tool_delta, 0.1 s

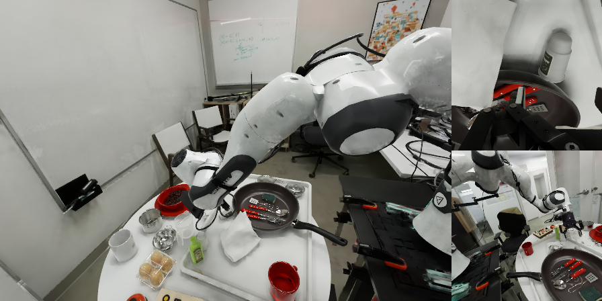R -63 564 608, 32 89 32, -62 -6 78, 78. Camera 681, -4 45 89, 100 9 0

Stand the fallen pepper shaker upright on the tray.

R530512511499496507499
